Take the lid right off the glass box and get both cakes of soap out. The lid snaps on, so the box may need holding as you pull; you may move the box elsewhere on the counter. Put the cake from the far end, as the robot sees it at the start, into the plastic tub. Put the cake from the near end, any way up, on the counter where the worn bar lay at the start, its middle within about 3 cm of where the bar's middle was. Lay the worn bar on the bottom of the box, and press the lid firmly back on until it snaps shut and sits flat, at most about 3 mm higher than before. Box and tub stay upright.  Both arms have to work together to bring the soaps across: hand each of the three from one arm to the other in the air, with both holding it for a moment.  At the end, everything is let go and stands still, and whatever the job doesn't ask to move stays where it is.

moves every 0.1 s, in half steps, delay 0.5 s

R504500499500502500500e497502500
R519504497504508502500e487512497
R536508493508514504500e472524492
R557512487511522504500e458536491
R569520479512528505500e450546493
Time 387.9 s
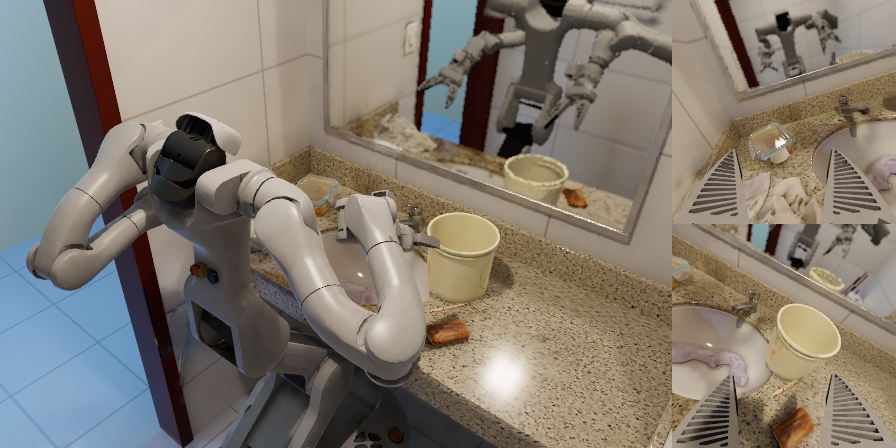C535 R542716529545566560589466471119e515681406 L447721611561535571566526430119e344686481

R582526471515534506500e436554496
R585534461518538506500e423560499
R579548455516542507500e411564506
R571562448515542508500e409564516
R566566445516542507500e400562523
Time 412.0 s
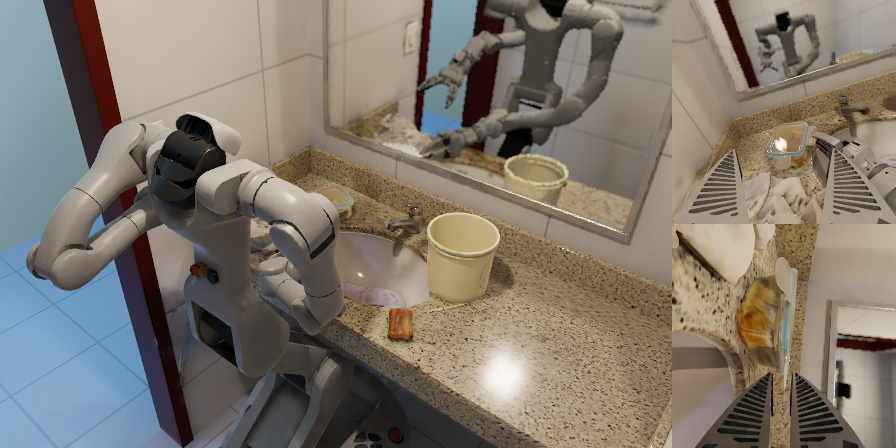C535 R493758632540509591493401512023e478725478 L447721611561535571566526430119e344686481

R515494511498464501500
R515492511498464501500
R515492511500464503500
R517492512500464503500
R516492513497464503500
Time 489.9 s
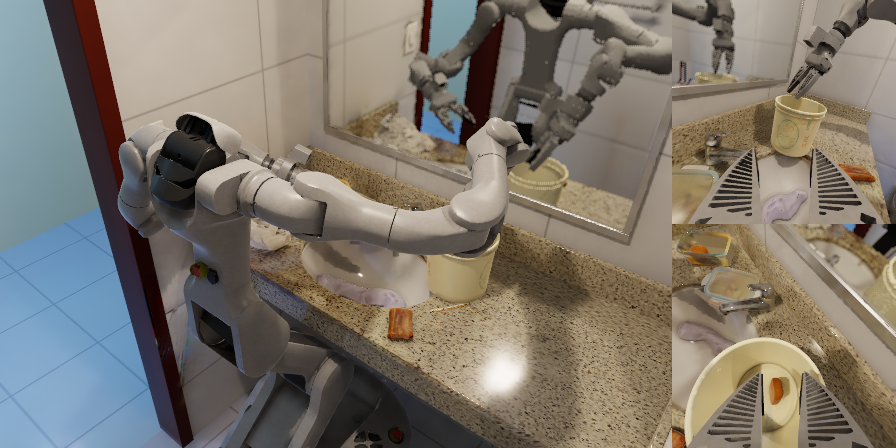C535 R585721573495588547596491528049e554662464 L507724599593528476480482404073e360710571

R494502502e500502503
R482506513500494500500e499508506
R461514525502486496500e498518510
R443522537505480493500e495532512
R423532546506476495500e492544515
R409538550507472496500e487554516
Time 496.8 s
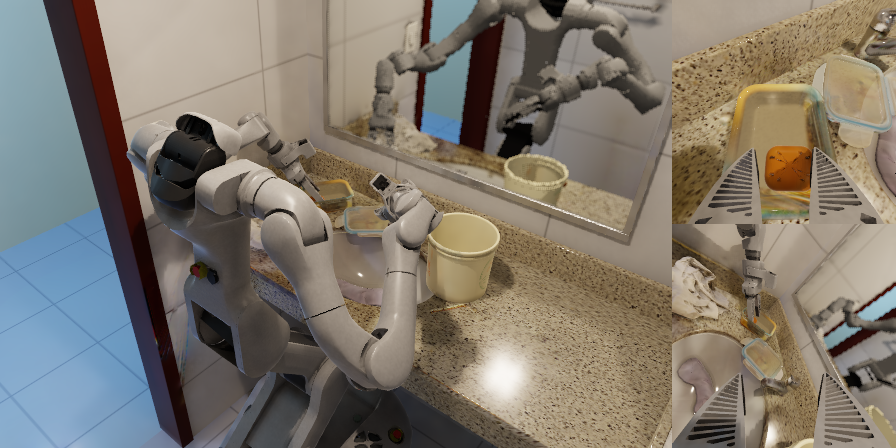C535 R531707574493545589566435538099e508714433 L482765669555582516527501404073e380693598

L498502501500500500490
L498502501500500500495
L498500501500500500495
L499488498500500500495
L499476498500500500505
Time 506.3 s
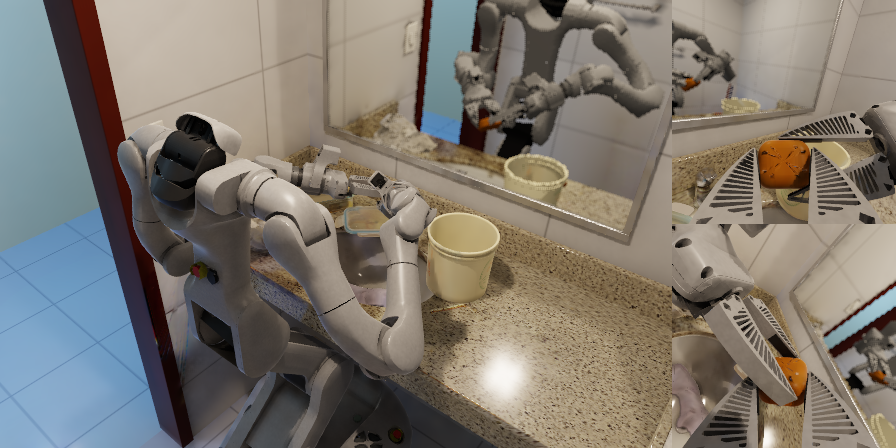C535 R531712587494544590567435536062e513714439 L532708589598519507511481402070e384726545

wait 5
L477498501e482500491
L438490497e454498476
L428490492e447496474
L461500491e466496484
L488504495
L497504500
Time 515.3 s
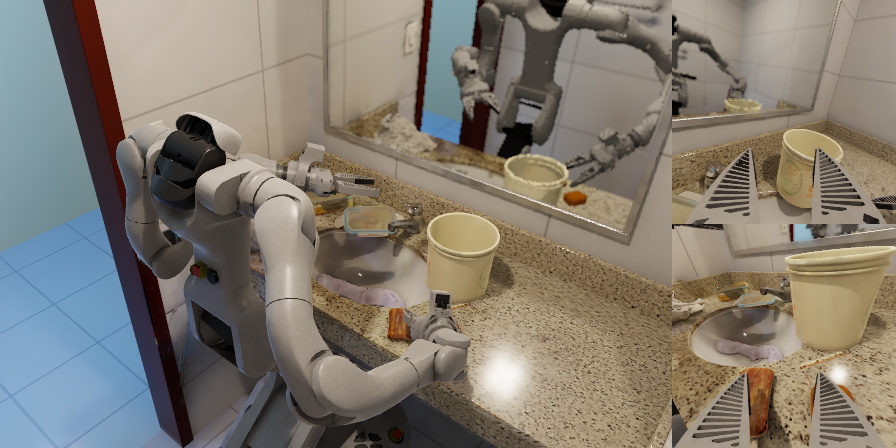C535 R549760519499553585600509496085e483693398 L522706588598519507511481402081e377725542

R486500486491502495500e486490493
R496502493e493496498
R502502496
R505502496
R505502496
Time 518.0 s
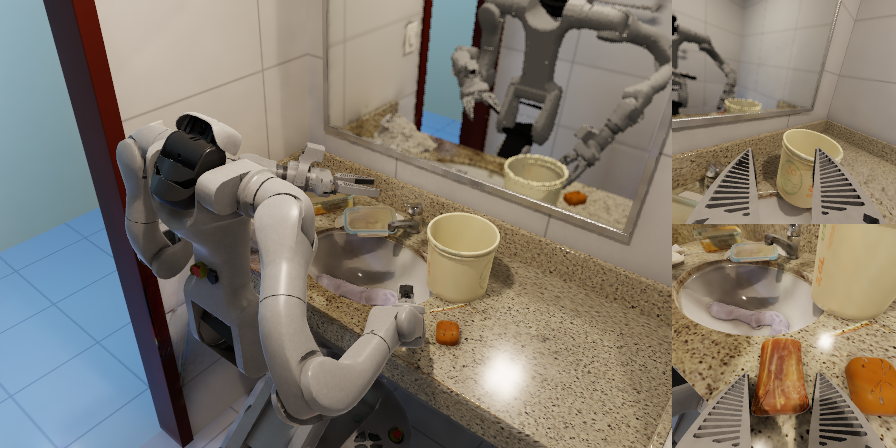C535 R537771518507572569599500490081e477691396 L522706588598519507511481402081e377725542

R498500501500500500491
R500488500500500500491
R500476500
R502474499
R497476497
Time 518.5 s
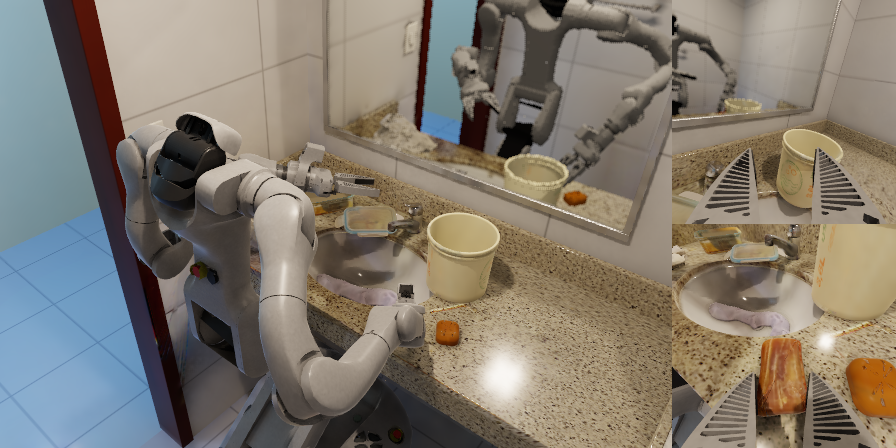C535 R536771518507571570599500490066e477691396 L522706588598519507511481402081e377725542

R497474497
R497472497
R497472497
R499472496
R499472496
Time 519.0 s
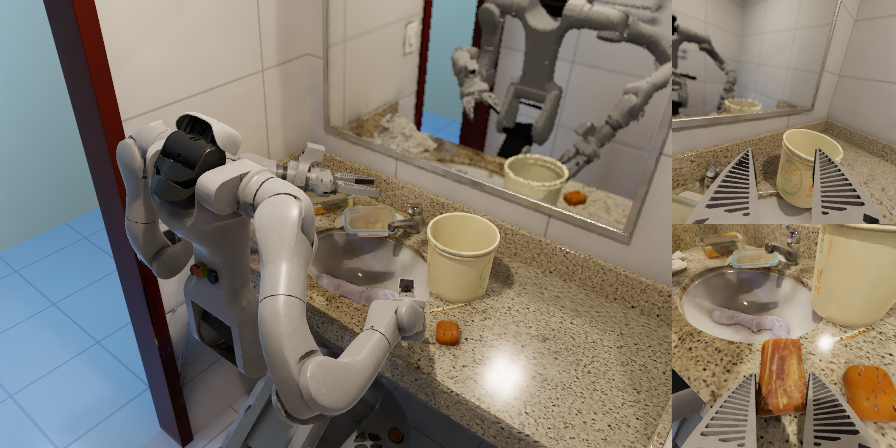C535 R537767519507571570599500490066e478690396 L522706588598519507511481402081e377725542

R497478497
R497490497
R499498496
hold
hold
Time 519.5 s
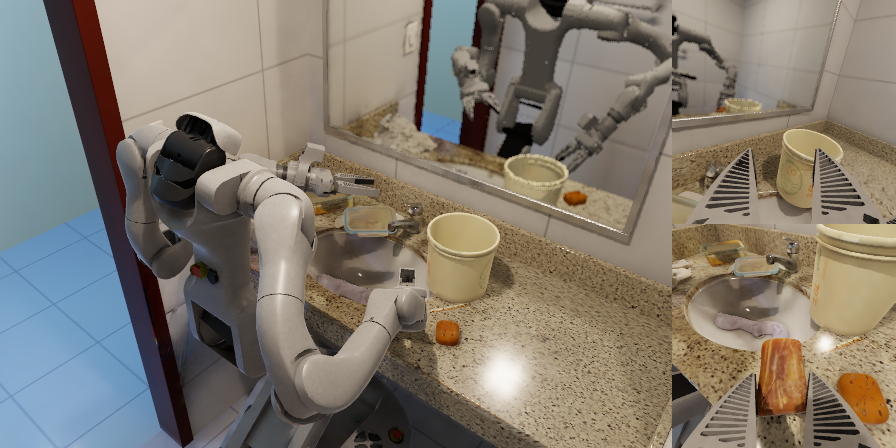C535 R537760519507571570599500490066e478689395 L522706588598519507511481402081e377725542

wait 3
L499496506506500501500e497500503
L497490521518500500500e490496516
L494476539537500501500e481492534
L493468548555504504500e473486551
L493464545569510505500e468480565
L492468538580516512500e465472573
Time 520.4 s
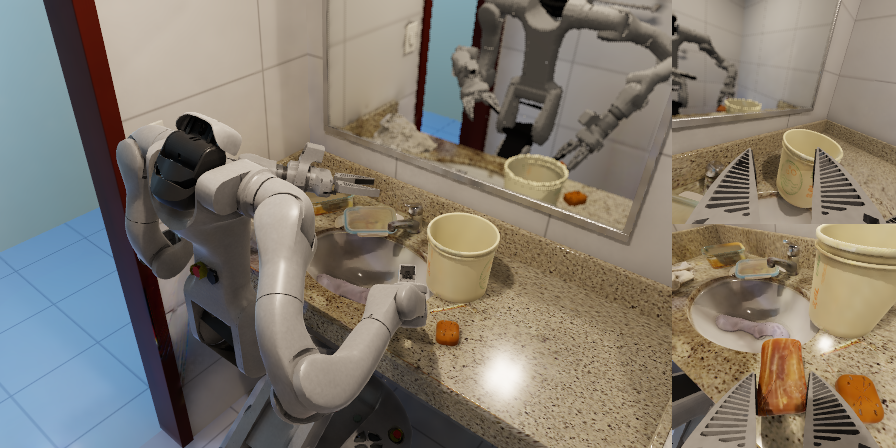C535 R536758518507571570599500490066e478689395 L522706588598519507511482402081e376725543

L489480530586518519500e463466578
L487494522587520524500e465460576
L483514517584522529500e465456571
L478530518577522533500e470456564
L477536522565520532500e477458553
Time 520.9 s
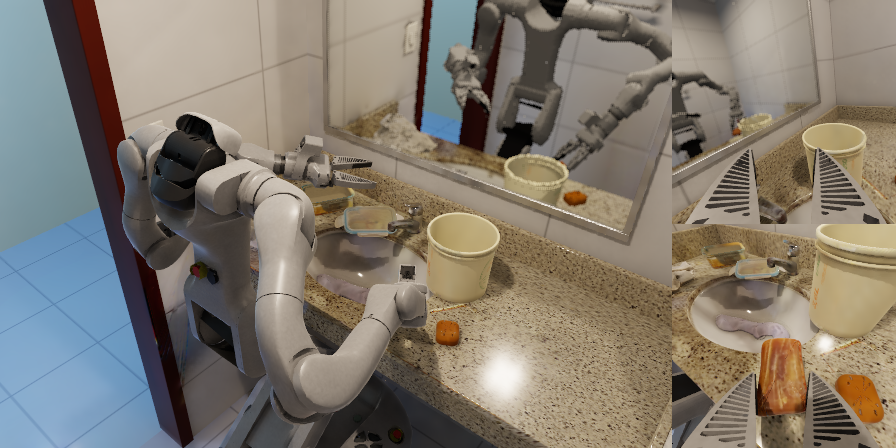C535 R536758518507571570599500490066e478689395 L520701597598518511506525403081e371722552

L477532522551514527500e482466541
L484520518533508517500e489478525
L495506507514504507500e495490509
hold
hold
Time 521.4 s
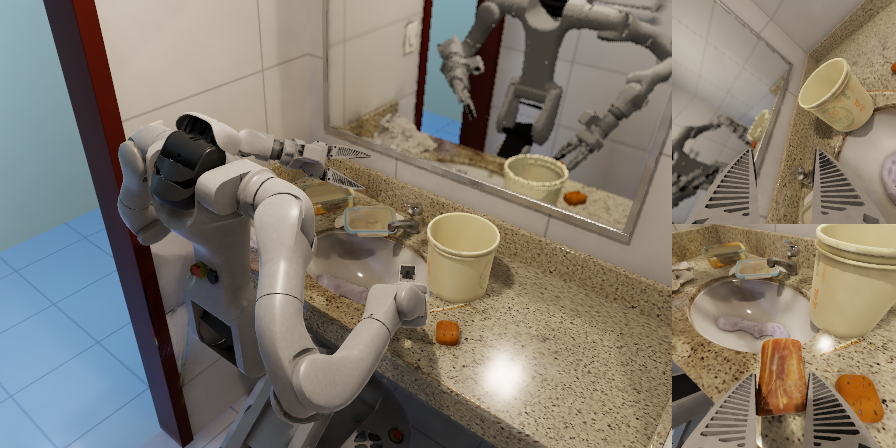C535 R536758518507571570599500490066e478689395 L516704603594534511478580444081e363713569

hold
hold
hold
hold
R502498509502498499490e503504503
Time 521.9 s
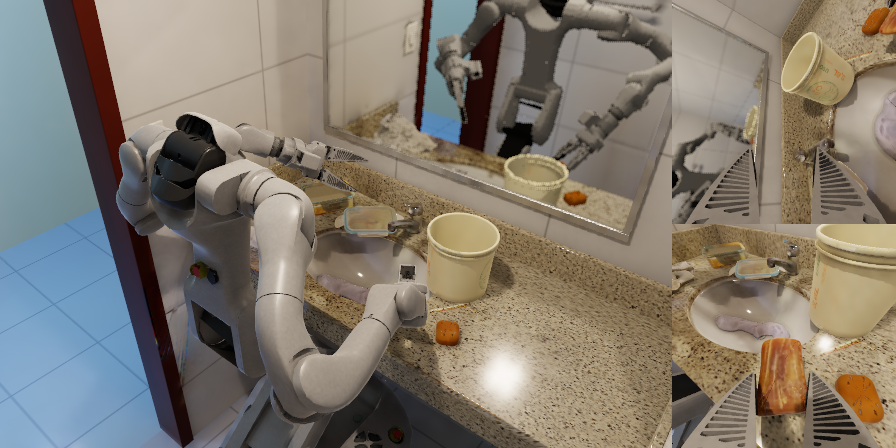C535 R536758518507571570599500490066e478689395 L513708605590541514467586461081e361709574

R506490532506494495490e510516509
R511480564511490488490e521532522
R517466595516484482490e534544534
R519450620522480476490e546554545
R517436639525474471490e556556558
R513424650526470465490e566558567
R508410657526468460490e575552575
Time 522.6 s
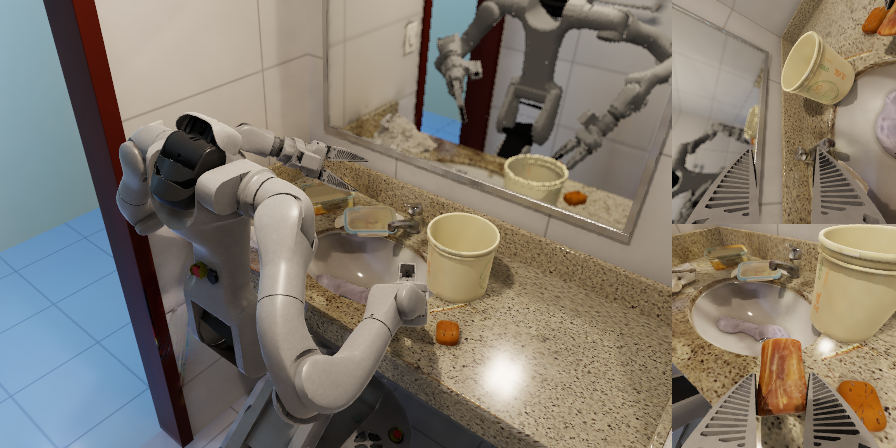C535 R537757522506570571600499492066e479691397 L513708605590541514467586462081e361709574

R501402655525466455490e581544581
R494400649522466451490e586534585
R489402640520466449490e589522585
R484406625519464448490e586510582
R487416607515466446490e582498577
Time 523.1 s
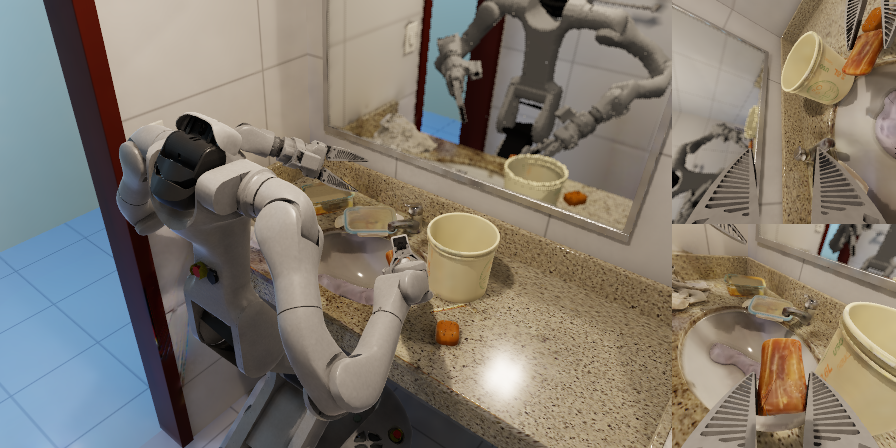C535 R538745553504555584597476511066e491703409 L513708605590541514467586462081e361709574

R487426591512470449490e576490569
R492438577509476451490e568484560
R497450562507480455490e559480552
R502460546503484463490e549480540
R503472531503488472490e536482530
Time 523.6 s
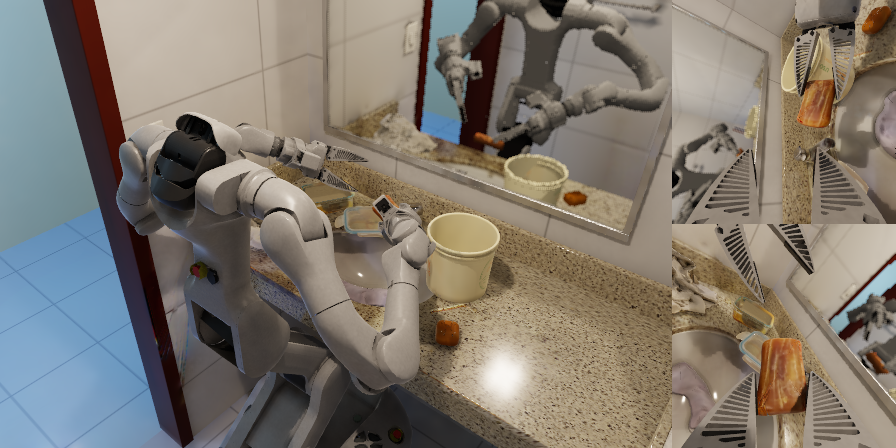C535 R533726586496541591572438531066e510709428 L513708605590541514467586462081e361709574

R504480520503492482490e523488518
R505490509502496493490e511494507
R503496503
hold
hold
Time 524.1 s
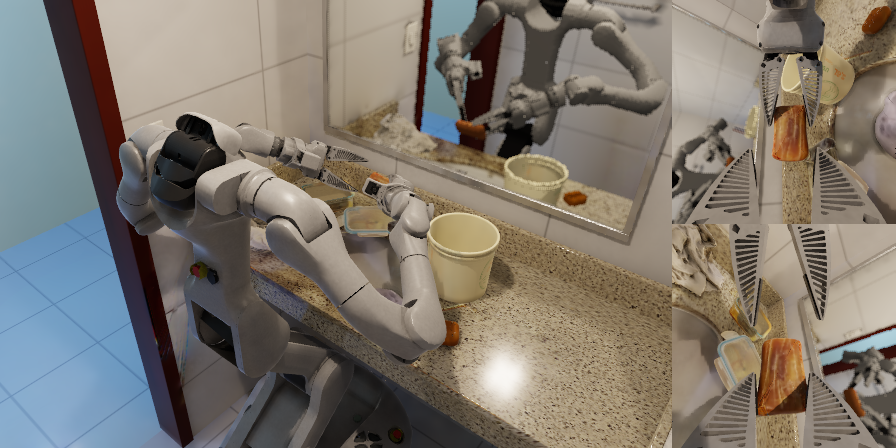C535 R530715601492539592539416539066e524706441 L513708605590541514467586462081e361709574

hold
L524512506499500498500e516504507
L570534515497500497500e552510522
L582534517e561510527
L546510514e535504517
L512494508
L501496504
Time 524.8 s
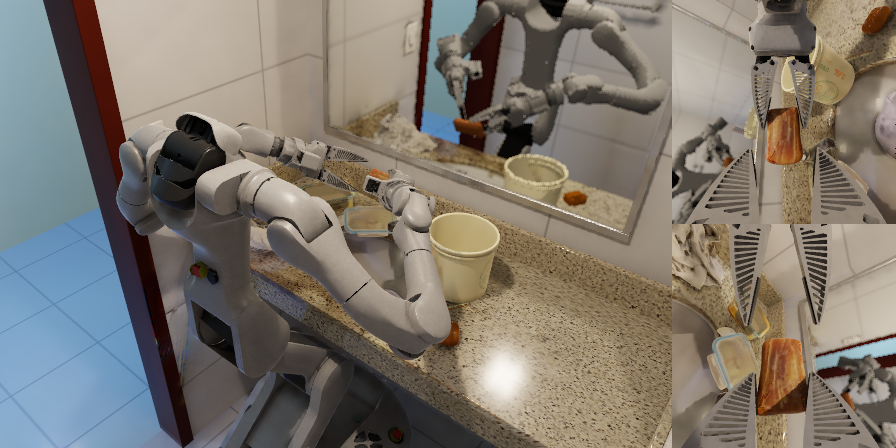C535 R531713603492538592533414539066e526705442 L514708605590541514467586461081e362709574

L501498504
L500498503
hold
hold
L501498502499500498491
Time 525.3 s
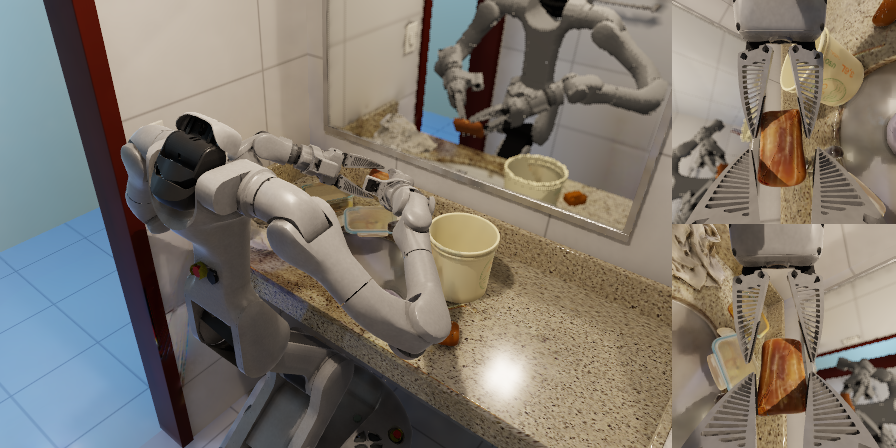C535 R531713603492538592533414539066e526705442 L525714607591540513468586461081e370710578

L500498500499500498491
L499500498498502501483
L500500497498502501483
L500498500500500500483
L500502500500500500483
L500502500500500500491
L500500500500500500491
L500500500500500500491
hold
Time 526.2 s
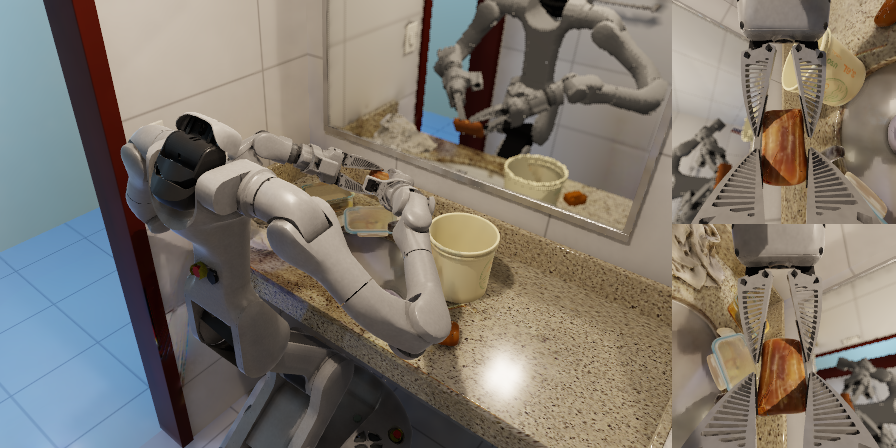C535 R531713603492538592533414539066e526705442 L525713607591540513468586460062e370710578

hold
hold
R502500499500500500515
R502500499500500500515
R501500502500500500513
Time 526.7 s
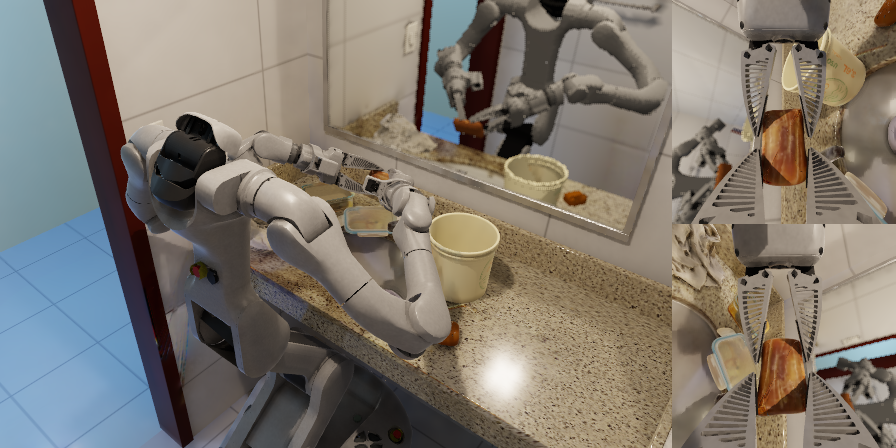C535 R531713603492538592533414539066e526705442 L525714607591540513468586460062e370710578

hold
hold
hold
hold
hold
hold
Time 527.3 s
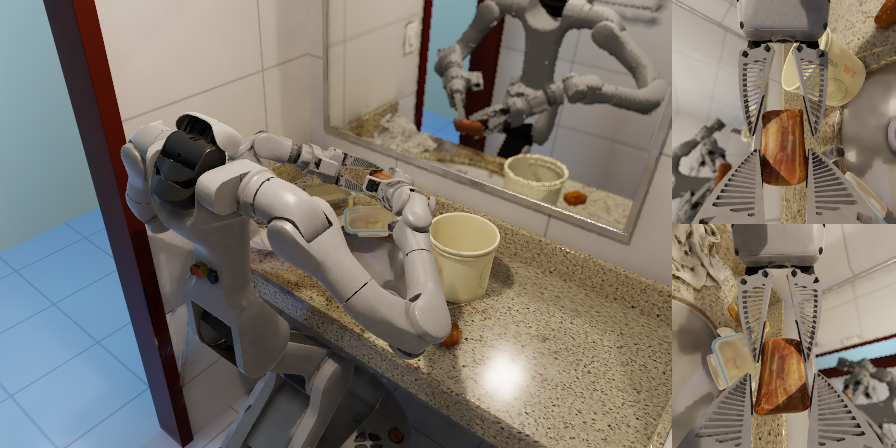C535 R531713603492538592533414539079e526705442 L525714607591540513468586460062e370710578

hold
hold
R503496485e498494486
R509486458e497482459
R503480438e497470437
R492492447e496472446
R488506473e497484471
R492506491
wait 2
R500496500
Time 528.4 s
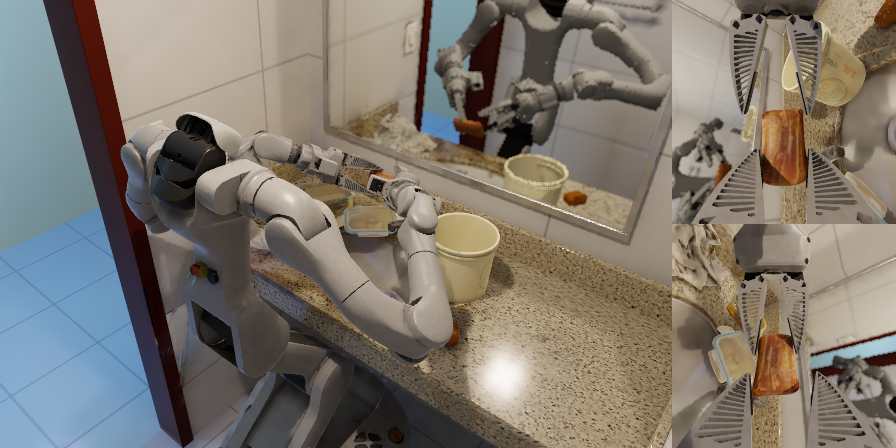C535 R533709596493538592533414538080e526702436 L525714607591540513468586460062e370710578

R500496500
hold
hold
hold
L498506510497498500490e501500502
L491518542490490503490e502496506
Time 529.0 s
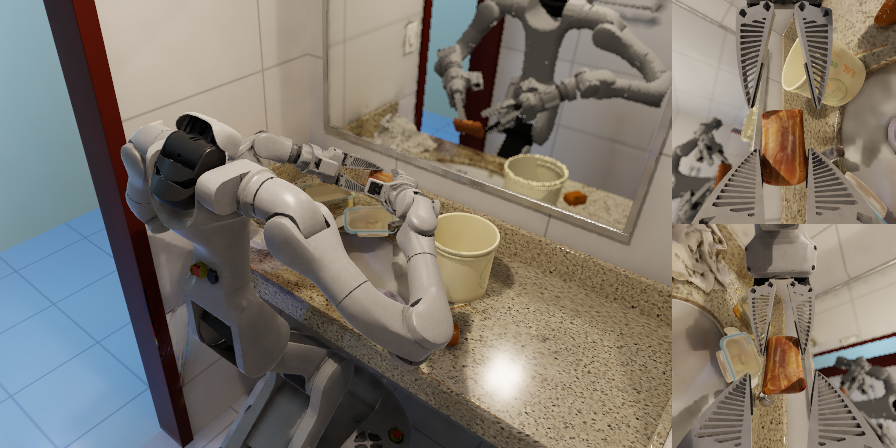C535 R532710593492538592533414539080e526700433 L525714607591540513468586460062e370710578

L479534585480478507490e507492515
L466550625469468510490e511488522
L451564647461460512490e513484528
L435570656455454511490e516480531
L419574656451450510490e514478533
L407578642446448511490e515476534
L404574622444448508490e517474533
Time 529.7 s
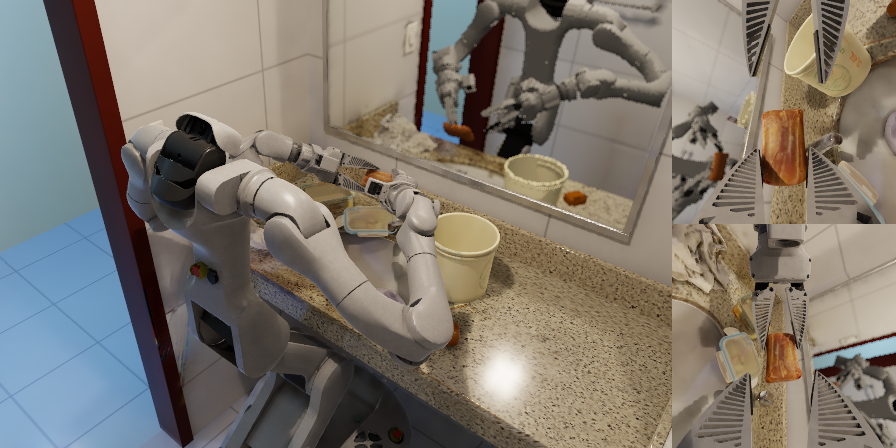C535 R532709593492538592533414539080e526700433 L522719619588544518470580448062e370709579

L406564596444450505490e516474531
L414556569446454504490e513476528
L428542545450460500490e510478525
L443530529458468496490e508480519
L459520516467476498490e506484516
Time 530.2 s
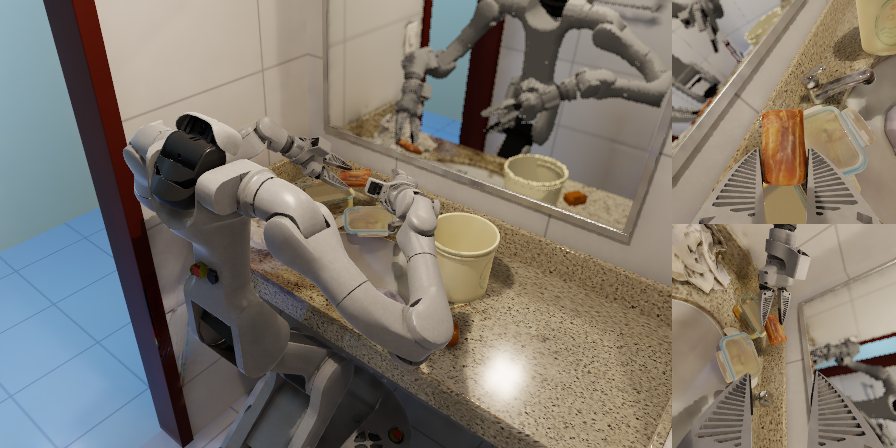C535 R532709593492538592533414539080e526700433 L503738655573563528493547412062e373704586

L477510506480486498490e506490511
L494500502493494498490e501496504
hold
hold
hold
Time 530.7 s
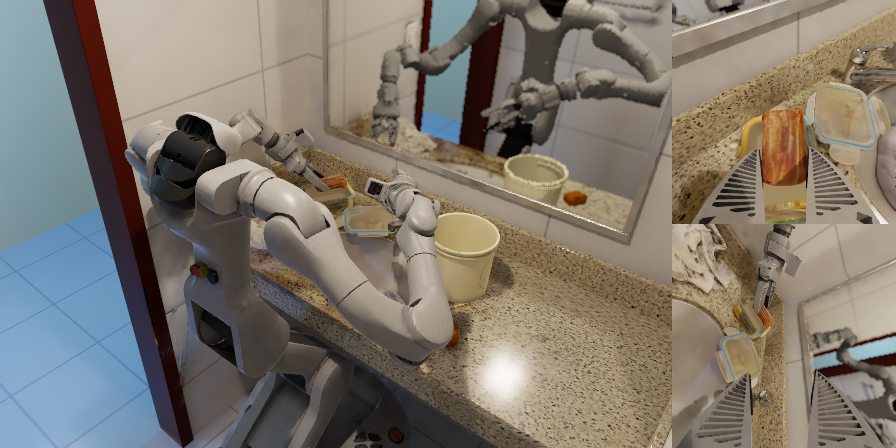C535 R532709593492538592533414539080e526700433 L484751668563574522526506404062e376699592

hold
L503514500497498505490
L505526506495494512490
L504530515496492514490
L504528517497492513490
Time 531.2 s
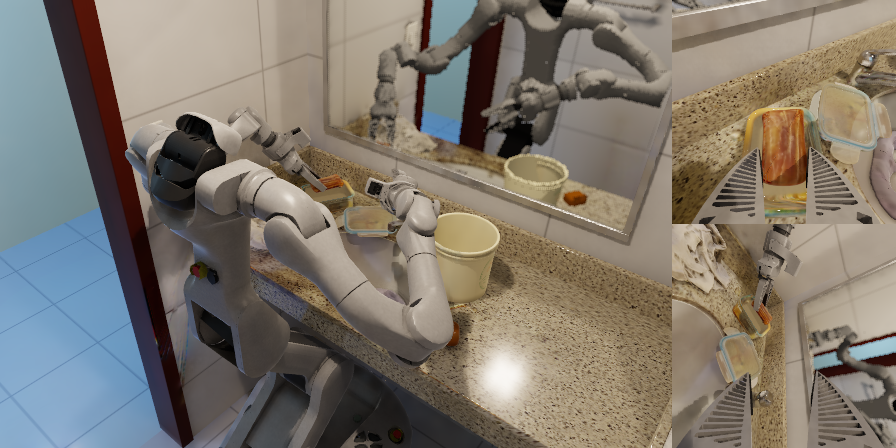C535 R532709593492538592533414539080e526700433 L482752669563575520530501405062e376698593

L503528513498496507490
L503526510
L501530507
L500534503
L498534501
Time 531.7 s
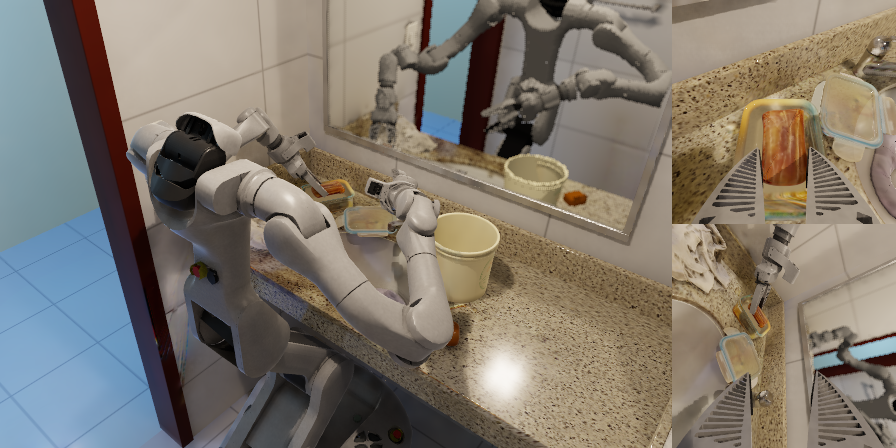C535 R532709593492538592533414539080e526700433 L483758669556581519533500406062e381696596

L498534501
L500520503501498502514
L500508503501500502513
L497504503500500500509
L497500503
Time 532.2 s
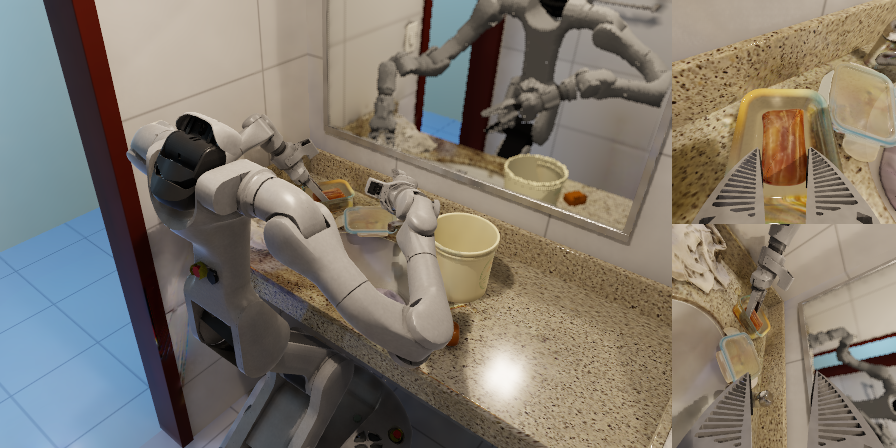C535 R532709593492538592533414539080e526700433 L484765670554582519534500406062e384697596

hold
hold
L498480501
L498458501
L497438503503496495500
